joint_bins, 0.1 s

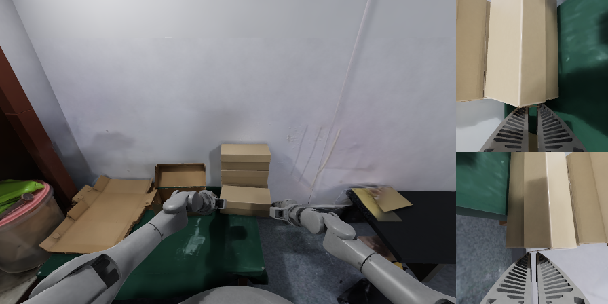R joints -36 -33 -31 -81 -40 -10 24, 688 -200 31, 77 22 -59, 62 -8 78, 10. L joints 21 20 41 -69 47 13 -35, 716 81 30, 67 -25 -70, -71 7 -70, 15. Base. Camera 33 26 714, 87 0 -49, 0 -100 0

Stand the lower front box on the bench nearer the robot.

129 130 127 129 127 128 127 26 128 127 129 129 128 128 129 31 128 128 128
